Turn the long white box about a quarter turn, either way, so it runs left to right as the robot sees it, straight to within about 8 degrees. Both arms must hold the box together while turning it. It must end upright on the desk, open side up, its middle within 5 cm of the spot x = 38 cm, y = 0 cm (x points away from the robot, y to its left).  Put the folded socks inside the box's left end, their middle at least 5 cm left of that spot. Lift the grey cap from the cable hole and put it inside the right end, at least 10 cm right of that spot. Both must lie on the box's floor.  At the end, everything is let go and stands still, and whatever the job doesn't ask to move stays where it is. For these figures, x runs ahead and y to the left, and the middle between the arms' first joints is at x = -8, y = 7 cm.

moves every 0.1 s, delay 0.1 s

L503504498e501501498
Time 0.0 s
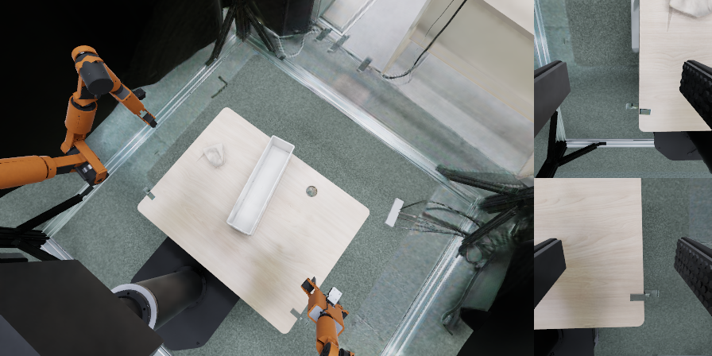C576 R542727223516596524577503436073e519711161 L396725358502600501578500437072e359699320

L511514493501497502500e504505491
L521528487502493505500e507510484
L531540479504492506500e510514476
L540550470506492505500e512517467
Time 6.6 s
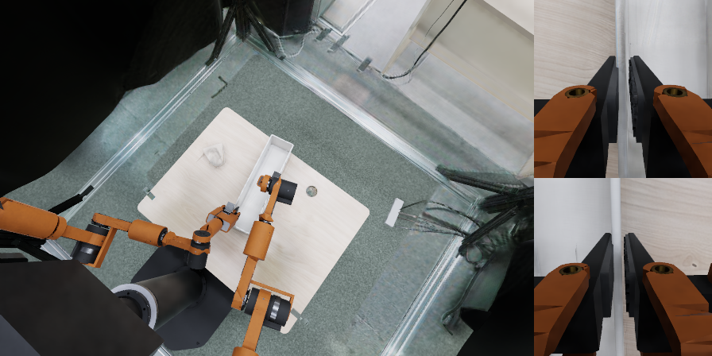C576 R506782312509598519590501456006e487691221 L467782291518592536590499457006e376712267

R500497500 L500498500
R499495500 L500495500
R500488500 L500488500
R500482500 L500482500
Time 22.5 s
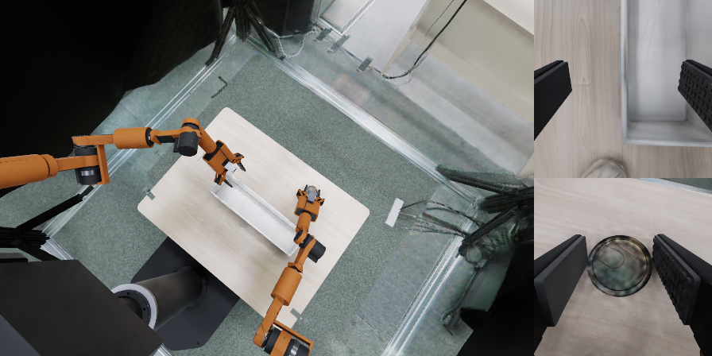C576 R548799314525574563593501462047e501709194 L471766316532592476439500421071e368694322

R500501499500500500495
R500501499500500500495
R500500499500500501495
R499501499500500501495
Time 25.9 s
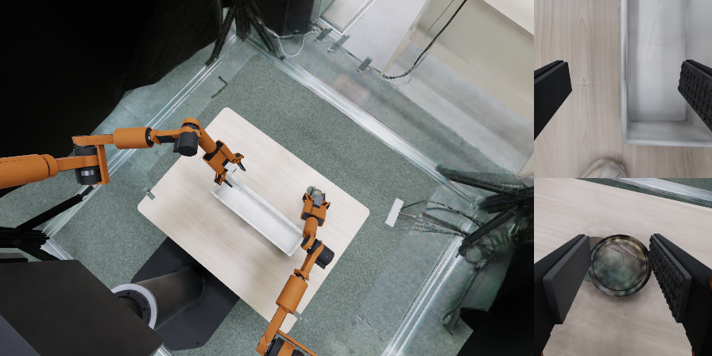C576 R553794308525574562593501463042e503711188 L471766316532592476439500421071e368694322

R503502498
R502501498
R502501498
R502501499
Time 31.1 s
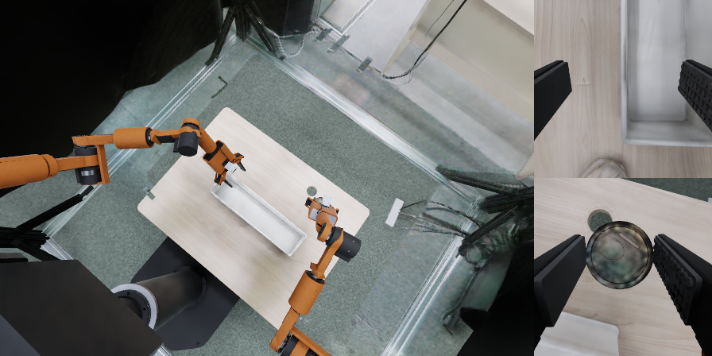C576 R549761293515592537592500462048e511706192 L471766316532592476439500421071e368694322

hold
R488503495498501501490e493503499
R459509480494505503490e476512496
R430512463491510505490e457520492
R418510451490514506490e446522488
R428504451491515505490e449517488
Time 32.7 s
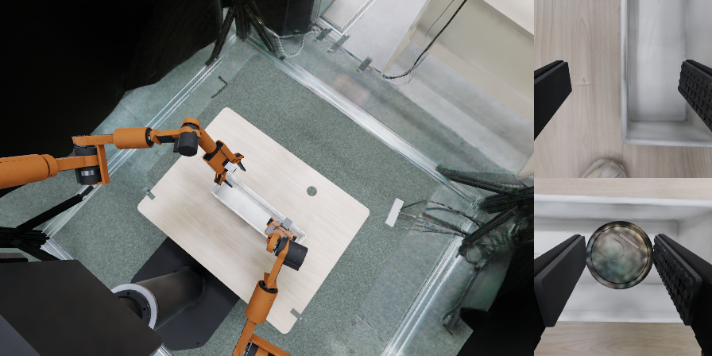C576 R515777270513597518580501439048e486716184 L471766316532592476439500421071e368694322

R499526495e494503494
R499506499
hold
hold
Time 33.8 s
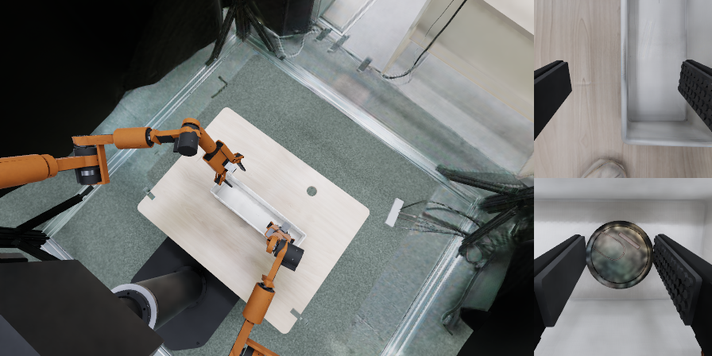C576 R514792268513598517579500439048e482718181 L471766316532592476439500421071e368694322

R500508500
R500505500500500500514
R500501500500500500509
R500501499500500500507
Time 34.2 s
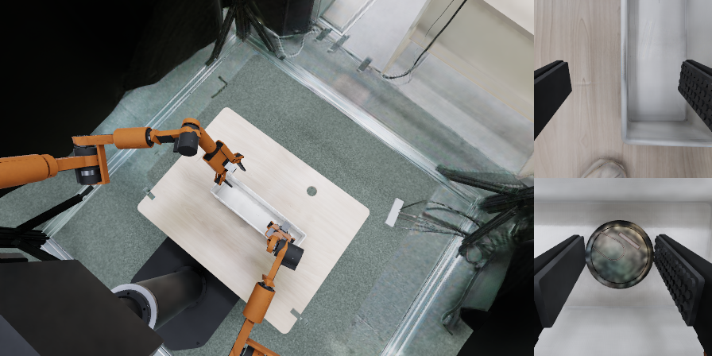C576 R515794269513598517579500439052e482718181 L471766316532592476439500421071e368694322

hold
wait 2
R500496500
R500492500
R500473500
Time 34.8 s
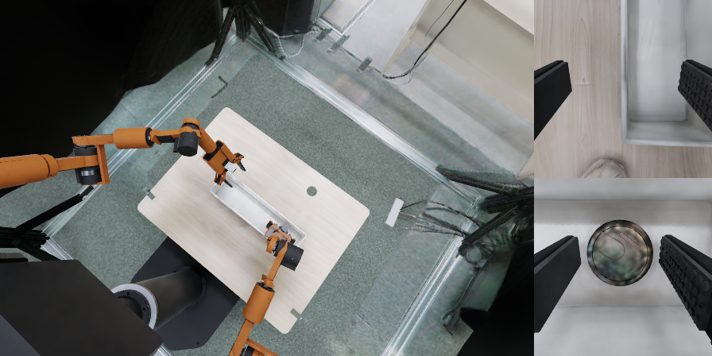C576 R514793269513598517579500439056e482718181 L471766316532592476439500421071e368694322

R500457500
R501450501
R500449500
R500447501
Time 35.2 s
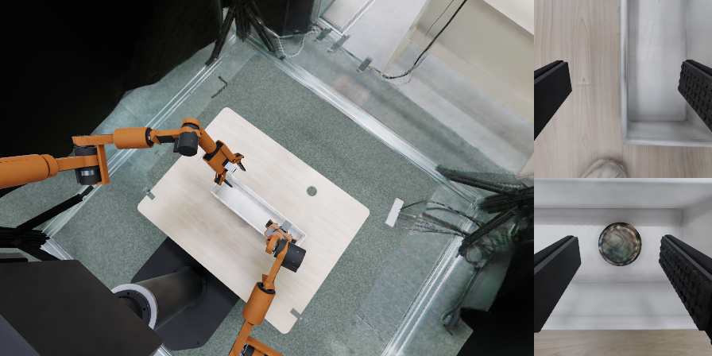C576 R514779268513598517579500438056e483717183 L471766316532592476439500421071e368694322

R500448501
R501470501
R500492501
hold
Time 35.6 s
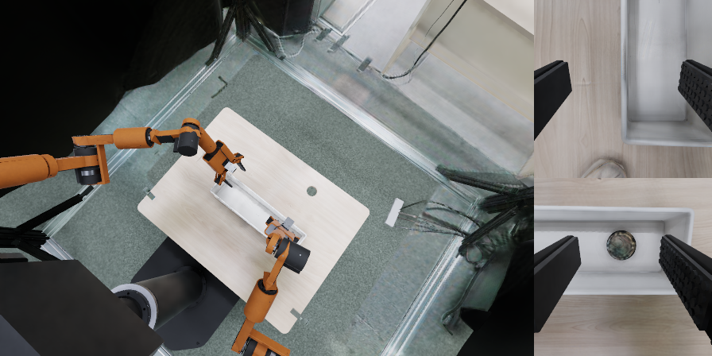C576 R515759269513597518579501438056e486714189 L471766316532592476439500421071e368694322

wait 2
L500501500e499500500
L499501502499498500500e499501499
L499502503499495501500e500501498
L499503504500493503500e502501498
L499503506500491504500e503501497
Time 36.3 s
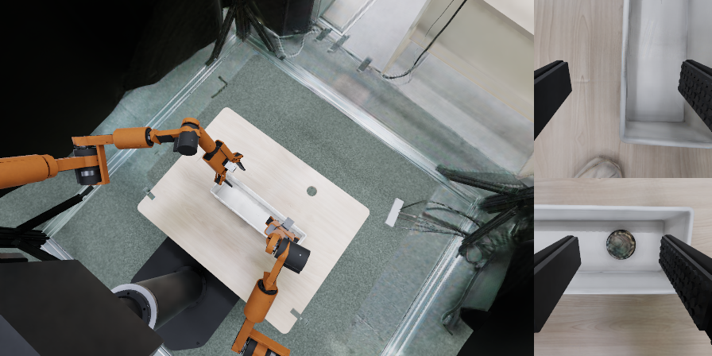C576 R515759269513598518579500438056e486714189 L471767317532592476443498418071e368694321

L498504507499489504500e502502496
L498505508499487504500e501503495
L497505509499485505500e502503494
L497505510499483505500e502504494
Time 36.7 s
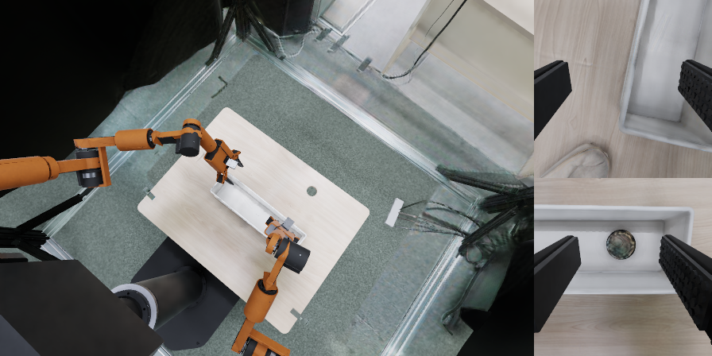C576 R515759269513598518579500438056e486714189 L470768321530593481460494409071e369695320

L496506511499481505500e502504494
L495507512499480505500e502504493
L495507512499479505500e503504492
L494507512499477506500e504504491
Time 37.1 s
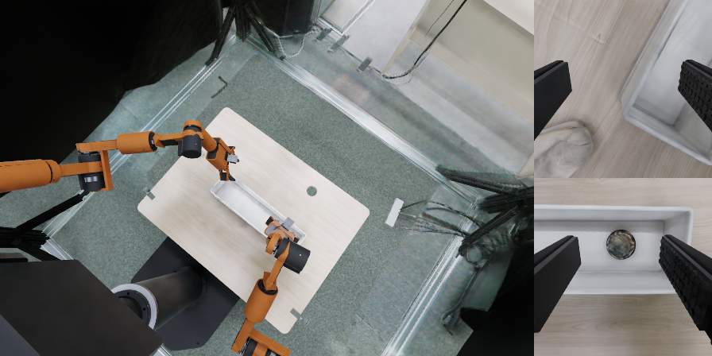C576 R515759269513598518579500438056e486714189 L468771326527595487490490401071e370697317

L493507513499476506500e505504491
L492506513500476505500e503504492
L491507513500475505500e503504491
L491507513500474505500e504504490
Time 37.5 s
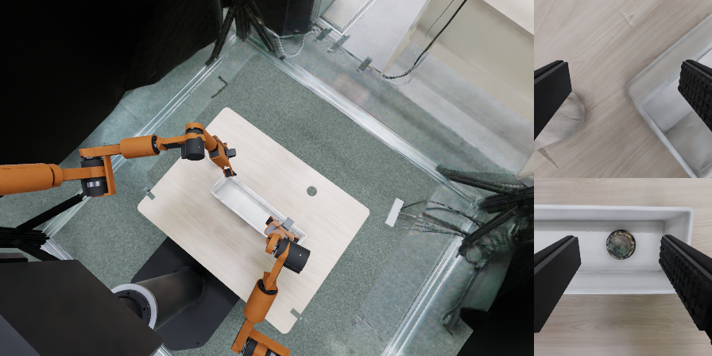C576 R515759269513598518579500438056e486714189 L464774332522597495528489405071e372698313

L490506512501474504500e504504490
L489506512501473504500e503504490
L488506512501473504500e504503490
L489505511501473503500e504503490
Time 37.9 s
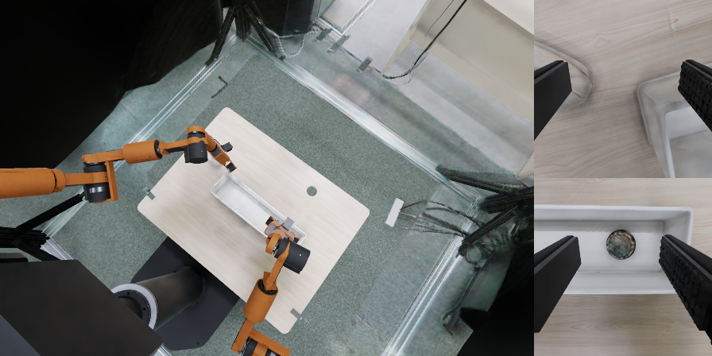C576 R515759269513598518579500438056e486714189 L460777336516599503561492421071e373700310

L488505510501473503500e503504490
L487504510502474503500e504503490
L487504509503475502500e502504490
L487504508503475501500e502504491
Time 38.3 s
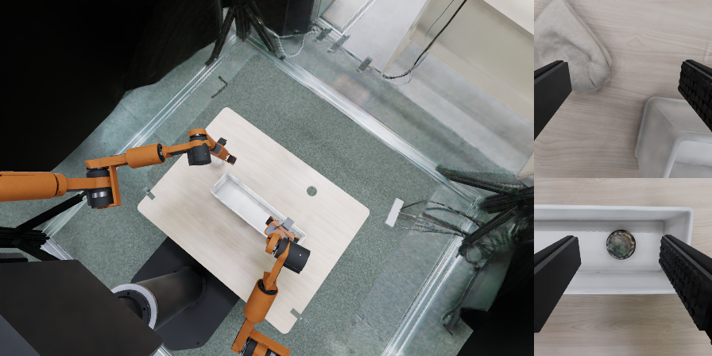C576 R515759269513598518579500438056e486714189 L454778342508599511590497457071e375701305

L487504507503476501500e503503491
L487503507503477501500e504502491
L488502506503479501500e504501492
L488502505503480501500e504501493
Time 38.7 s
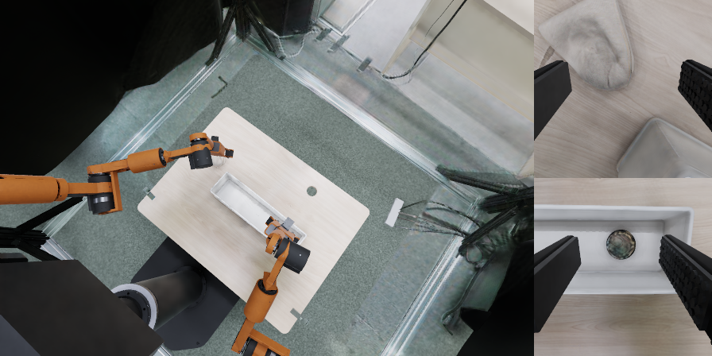C576 R515759269513598518579500438056e486714189 L448780345502598517600500493071e376703301

L489501505503481501500e503501493
L490501504503483501500e503501494
L491501503503485500500e502502494
L492501502503488500500e500502494
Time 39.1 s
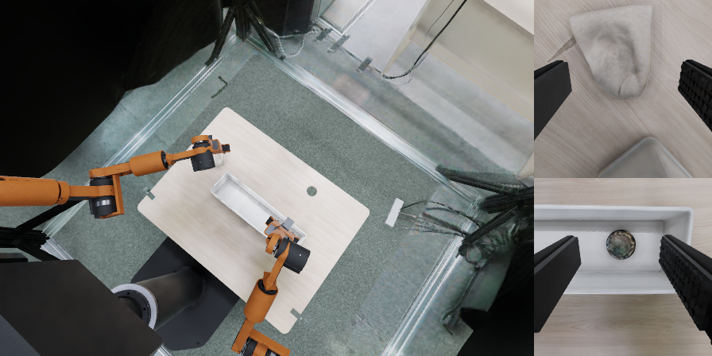C576 R515759269513598518579500438056e486714189 L444780347495598521598501521071e378703299

L494501502502490500500e501501496
L495501502502492500500e501501497
L496500501502494500500e500501497
L498500500501496500500e500500498
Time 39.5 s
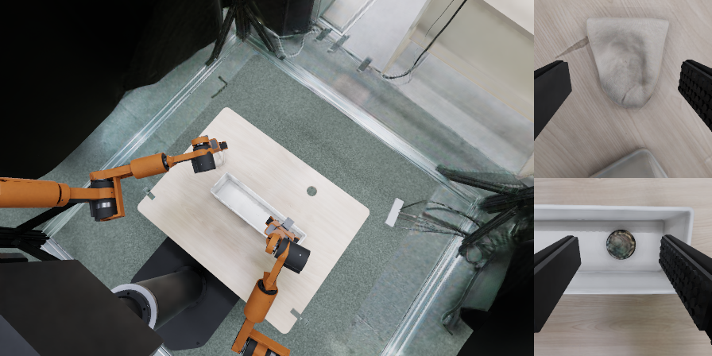C576 R515759269513598518579500438056e486714189 L441781348492597524594500535071e378703297

Le500500500
hold
hold
hold
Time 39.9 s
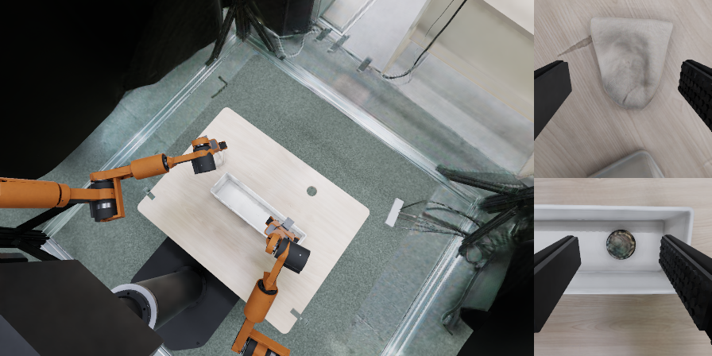C576 R515759269513598518579500438056e486714189 L441781348491597524593499538071e378704297

hold
L501504499
L502508498
L502509498500501500500
L502509498e495498512
L502509498e494497515
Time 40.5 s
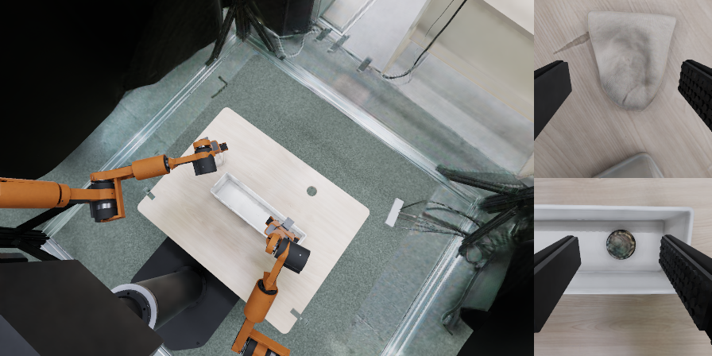C576 R515759269513598518579500438056e486714189 L441784347491597524593499537071e378703297

L501509500
L501507498500501500500
L501507498
L502508498e499497508
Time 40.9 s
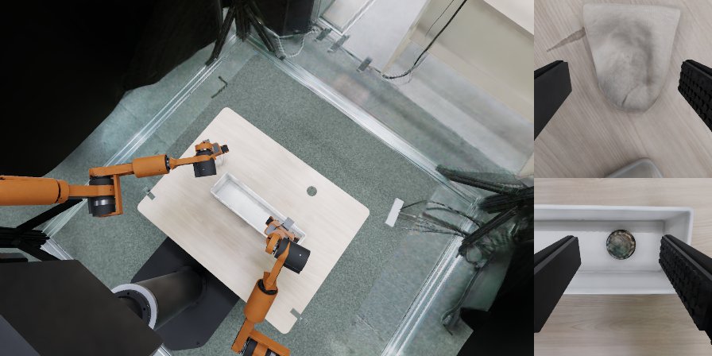C576 R515759269513598518579500438056e486714189 L442787347491597524593500537071e377703300

L502509498499501500500e499496510
L502509500
L502509498
L502508498
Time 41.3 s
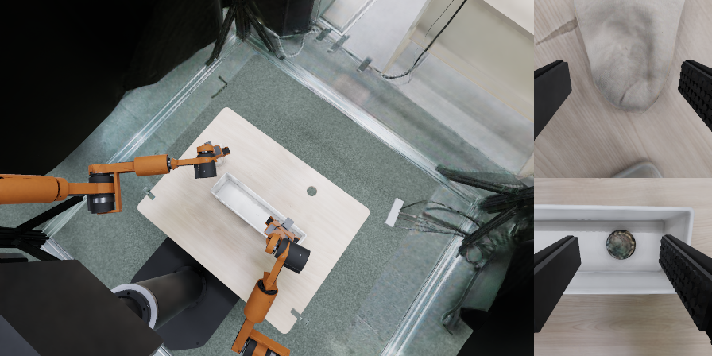C576 R515759269513598518579500438056e486714189 L442791346491597523593500536071e377702302

L502507498
L501508499e498497509
L500509500e498496510
L499509501
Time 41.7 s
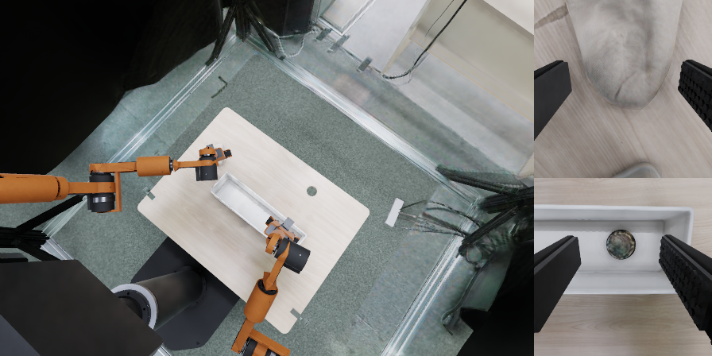C576 R515759269513598518579500438056e486714189 L444795344491597523593500536071e378701303

L500509500
L501509500
L501509500
L500509500e500497506
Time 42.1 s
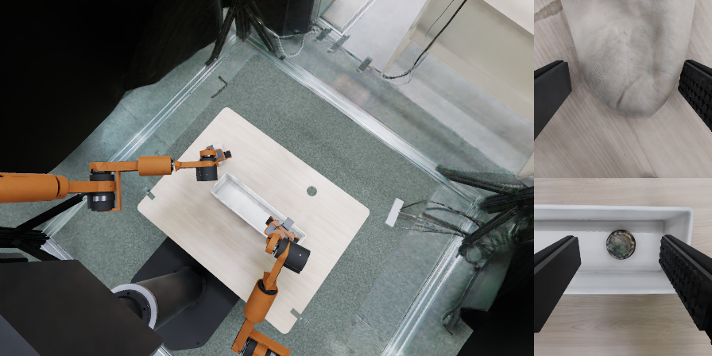C576 R515759269513598518579500438056e486714189 L443799345491597523593500536071e379700304

L500507500e500496507
L500505501
L500504500
L500503500
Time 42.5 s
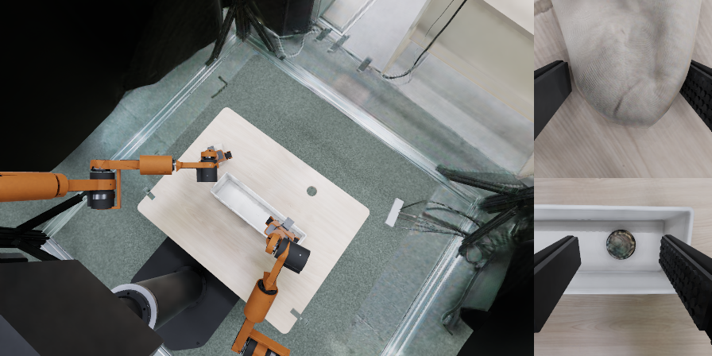C576 R515759269513598518579500438056e486714189 L443801345491597524593500536071e380699305

L501503500
L500504500
L500504500e500498505
L500504500e500498505
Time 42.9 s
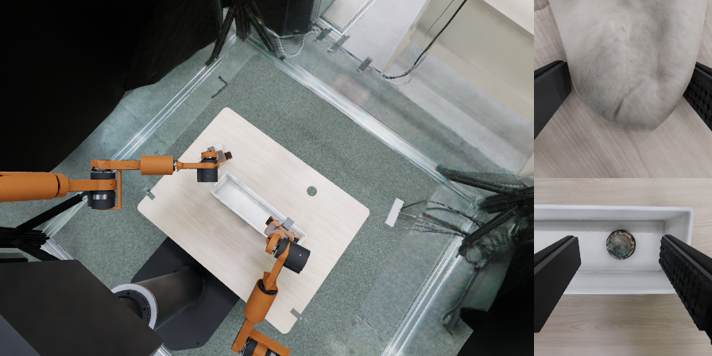C576 R515759269513598518579500438056e486714189 L443802345491597524593500536071e380698305

L500500500
L500500500
L500500500
L500499499
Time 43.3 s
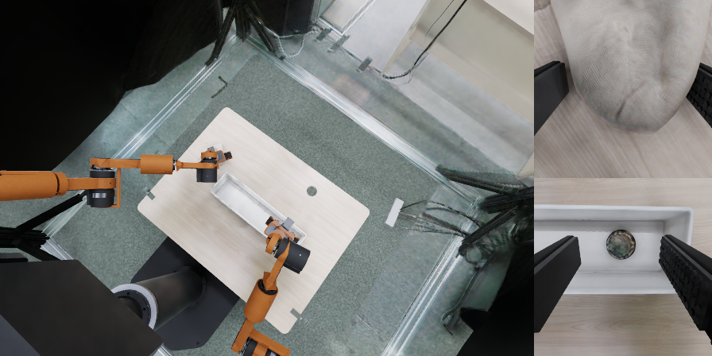C576 R515759269513598518579500438056e486714189 L443803345491597523593500536074e380698306

hold
L499497500500500501486
L499494500500500501486
L500495500500500500460
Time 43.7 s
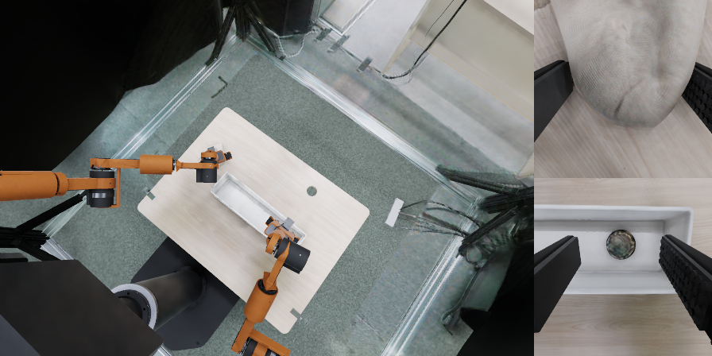C576 R515759269513598518579500438056e486714189 L443802345491597524593500536065e380698306

L500499501500500500460
L500501500500500500460
L500500499500500500460
L500500500500500500460
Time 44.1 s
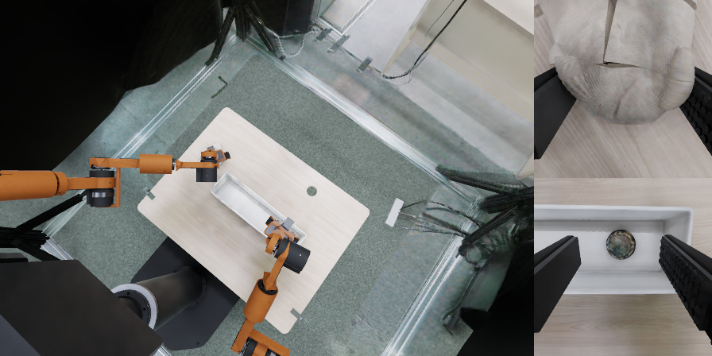C576 R515759269513598518579500438056e486714189 L443801345491597524593500536057e379698307

L500495500
L500490500
L500476500
L500463500
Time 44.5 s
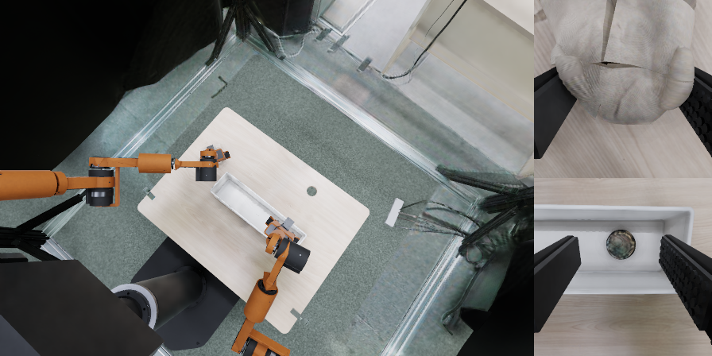C576 R515759269513598518579500438056e486714189 L443797345491597524593500536056e378698307

L499454500
L499450500
L500448500
L501448499
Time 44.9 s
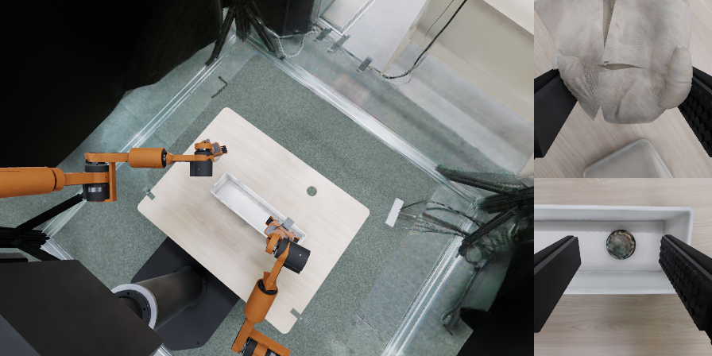C576 R515759269513598518579500438056e486714189 L443781345490597523593501536055e375698310

L502451498
L502453498
L502463498
L502474498
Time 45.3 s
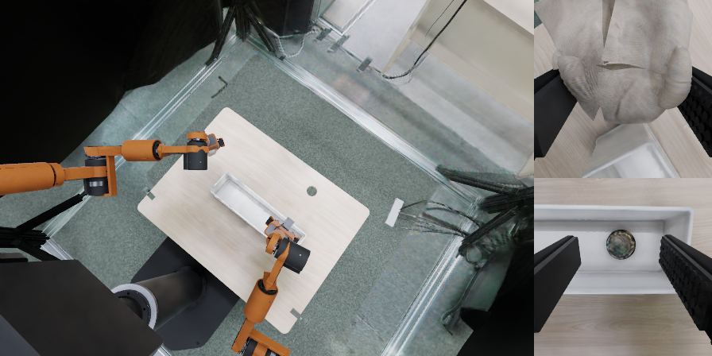C576 R515759269513598518579500438056e486714189 L443760344490597524593501536055e377695314

L501487499
L500497500
hold
hold
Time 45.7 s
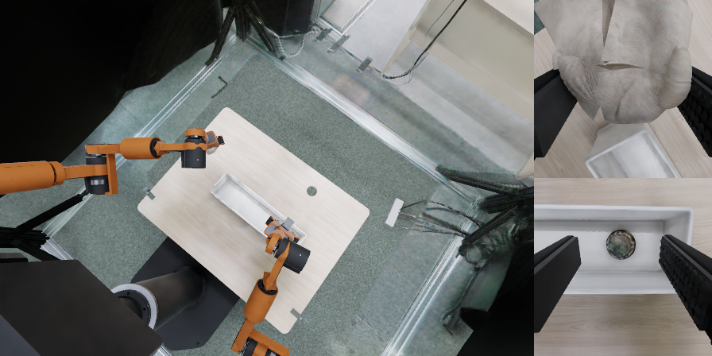C576 R515759269513598518579500438056e486714189 L444753343491597524594500535055e378693315

L502501498500502500490e500501499
L506502490499508500490e502503495
L511504480498514501490e503505490
L516507471497520501490e505507485
L520507464496525501490e506509481
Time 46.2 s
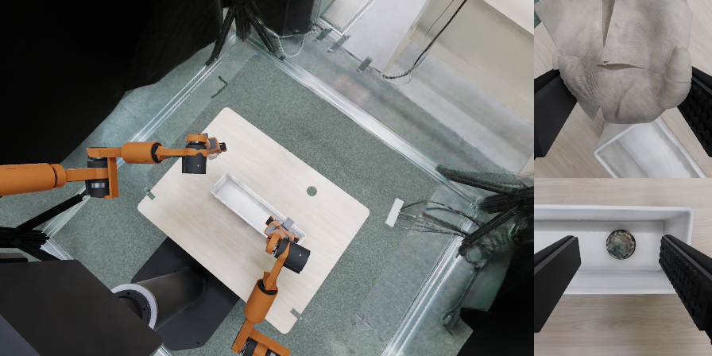C576 R515759269513598518579500438056e486714189 L447754337493597522598502520055e379695312

L522506458496528500490e506510478
L523505455497529500490e506510477
L522504454497529500490e506509476
L521502456497528499490e505508477
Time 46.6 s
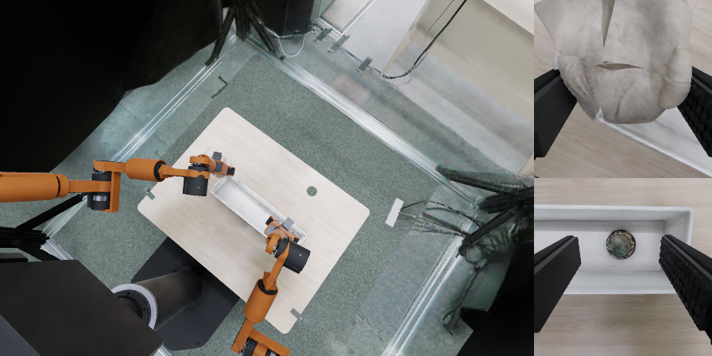C576 R515759269513598518579500438056e486714189 L456757320501598518597503477055e382698303

L519501460498525498490e504507479
L516499465499522498490e503506482
L511499473499516499490e503504486
L506499484499509499490e502502492
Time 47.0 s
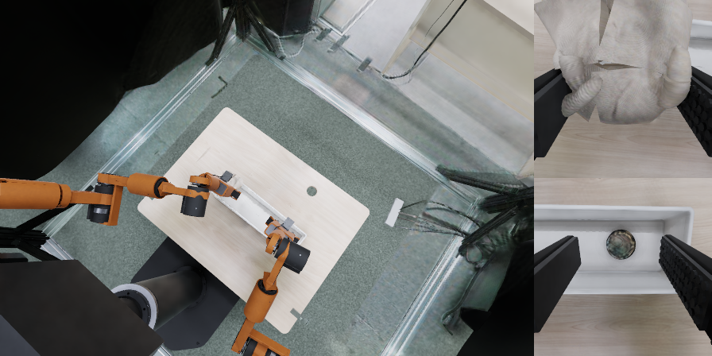C576 R515759269513598518579500438056e486714189 L464757304509599514583500444055e384701295

L503499494500503500490e501501497
hold
hold
hold
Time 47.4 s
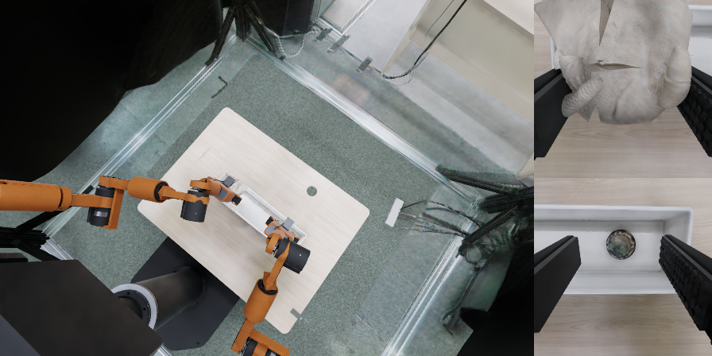C576 R515759269513598518579500438056e486714189 L465757301510599513580500440055e384702293

hold
L502516502e496505494
L505552502499499499490e490514479
L500578500e485520468
L493567497500501501490e487516472
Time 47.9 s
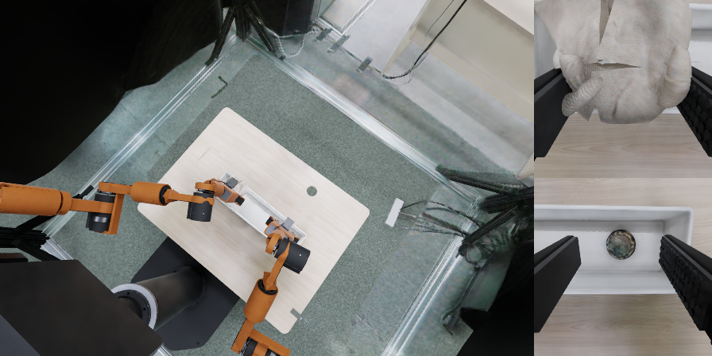C576 R515759269513598518579500438056e486714189 L467771302512598513580498440055e383704288

L496528496e495506487
L499506498
hold
hold
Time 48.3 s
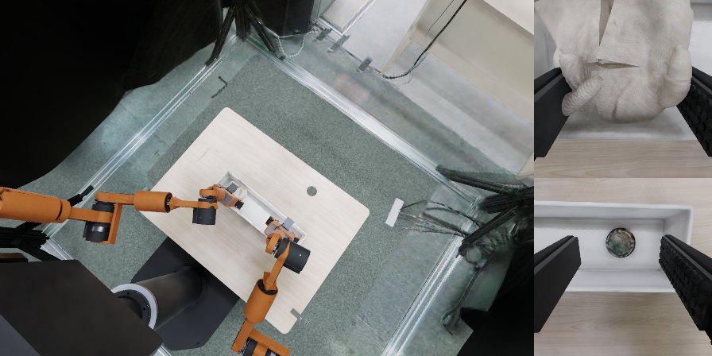C576 R515759269513598518579500438056e486714189 L465783301510599513580500439055e380708282

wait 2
L501506500
L501512500
L500514500e498499511
L499514500e497498514
L499513502
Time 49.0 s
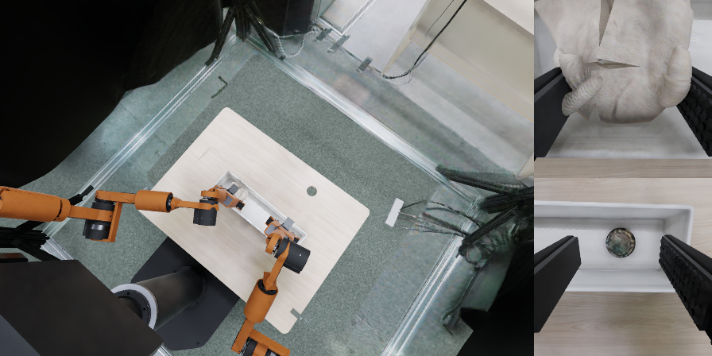C576 R515759269513598518579500438056e486714189 L466788301511599513580499439055e380708284

L500512501
L500512500
L500507500500499500516
L500501500500499500516
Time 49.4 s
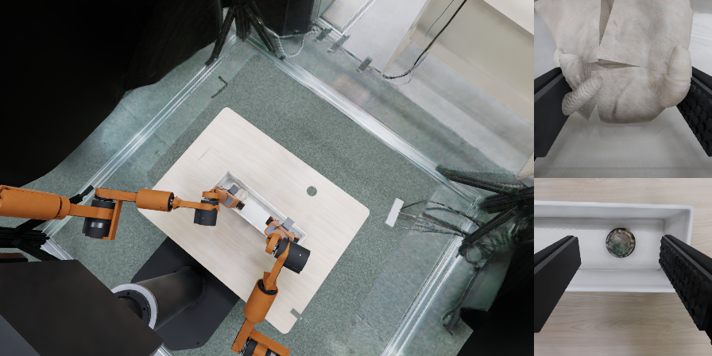C576 R515759269513598518579500438056e486714189 L465793302511599513580500439055e379707285

L500500500500500500515e499499505
L500500500500500500505e499499505
hold
hold
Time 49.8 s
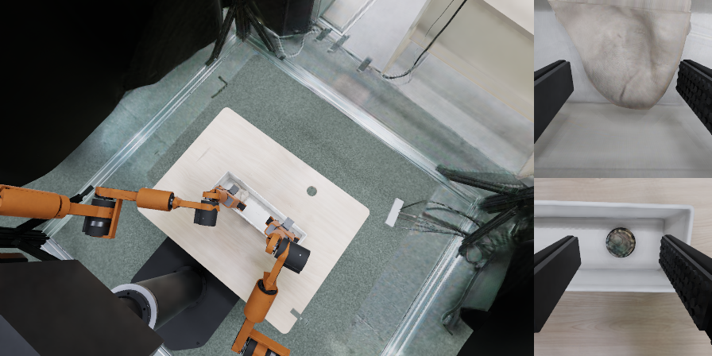C576 R515759269513598518579500438056e486714189 L465793302511599513580500440069e380707286

hold
L500495499
L500491500
L500471500
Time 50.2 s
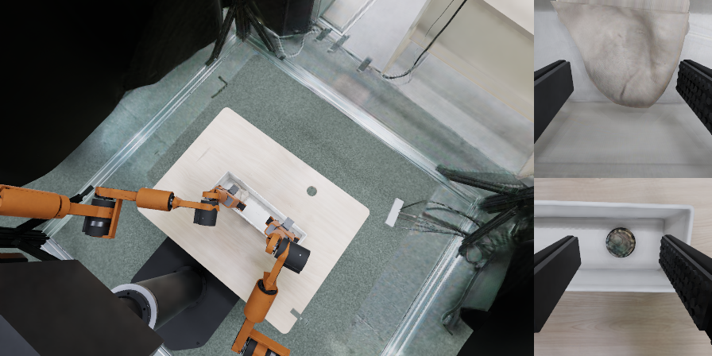C576 R515759269513598518579500438056e486714189 L465791302511599514580500440069e380707286

L500453500
L499451500
L500451500
L501458500e507491513
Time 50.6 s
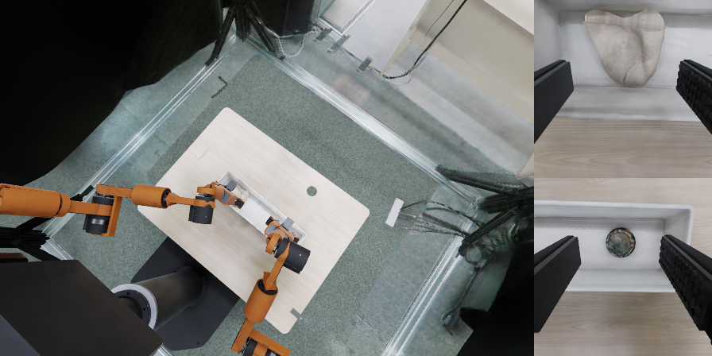C576 R515759269513598518579500438056e486714189 L465773302510599514580500440069e381706288

L501464500e507491514
L500481501
L500496500
hold
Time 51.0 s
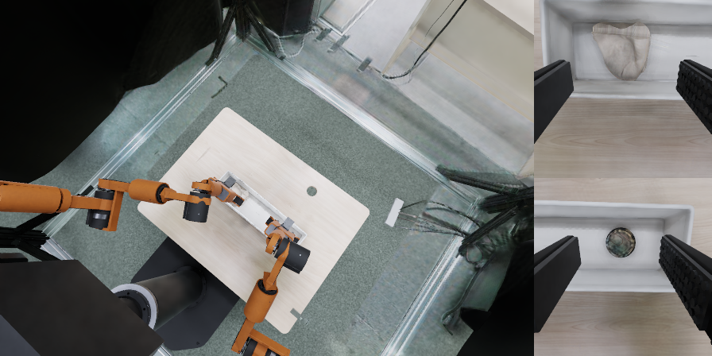C576 R515759269513598518579500438056e486714189 L466761302511598514580499440069e383703292

hold
hold
hold
hold
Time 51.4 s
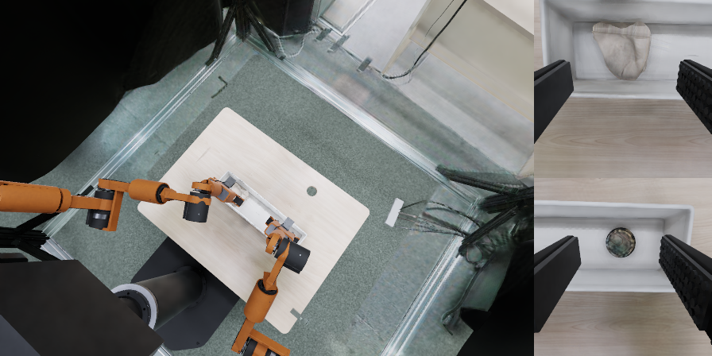C576 R515759269513598518579500438056e486714189 L466761302511598514580499440069e383703292

hold
hold
hold
hold
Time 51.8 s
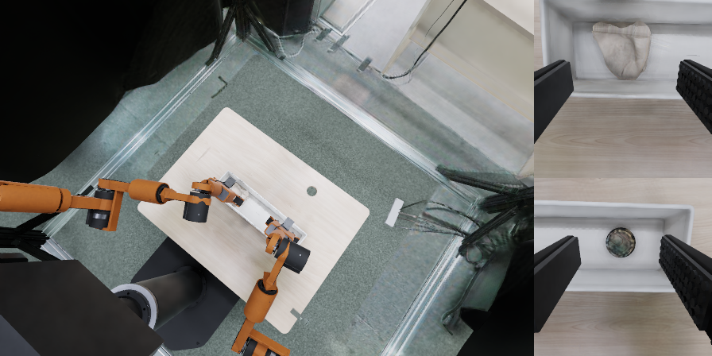C576 R515759269513598518579500438056e486714189 L466761302511598514580500440069e383703292

hold
hold
hold
hold
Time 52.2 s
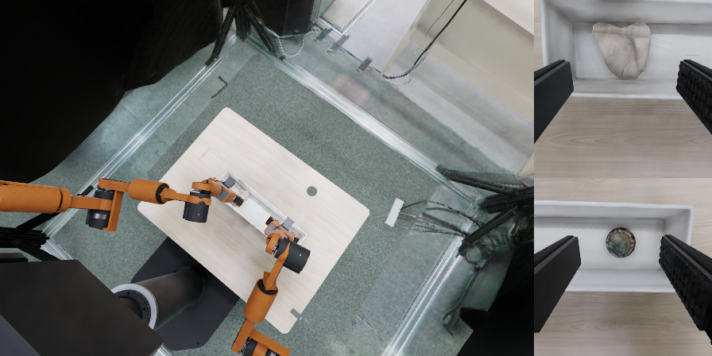C576 R515759269513598518579500438056e486714189 L466761302511598514580500440069e383703292

done
